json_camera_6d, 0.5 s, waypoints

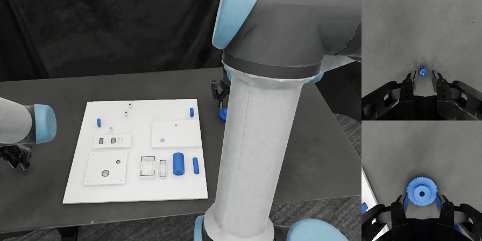R 160 -49 965, 0 68 74, 98 16 -15, 46. L -452 118 827, 0 68 73, 98 15 -15, 26. Camera 726, 0 -68 -74
{"right": {"position": [0.160, -0.049, 0.965], "rotation": [0.218, -0.718, 0.661, 0.976, 0.163, -0.145], "gripper": 0.046}, "left": {"position": [-0.452, 0.118, 0.827], "rotation": [0.216, -0.716, 0.664, 0.976, 0.155, -0.150], "gripper": 0.026}}

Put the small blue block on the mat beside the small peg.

{"right": {"position": [0.160, -0.049, 0.965], "rotation": [0.218, -0.719, 0.660, 0.976, 0.163, -0.145], "gripper": 0.046}, "left": {"position": [-0.452, 0.107, 0.818], "rotation": [0.216, -0.721, 0.659, 0.976, 0.157, -0.149], "gripper": 0.027}}
